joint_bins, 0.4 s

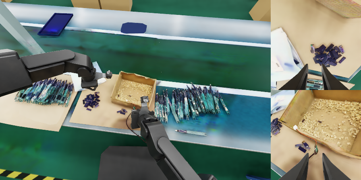R joints 11 2 37 -99 -13 -21 36, 412 27 64, 64 38 -66, 24 -93 -29, 25. L joints 56 -40 -87 74 49 -36 -62, 535 248 80, -2 6 -100, -98 -20 0, 25. Torso joints 27. Base. Camera 218 27 620, 49 0 -87, 2 -100 0

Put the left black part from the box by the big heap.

140 138 128 103 131 125 139 68 146 142 119 145 145 125 76 66 128 128 128 128
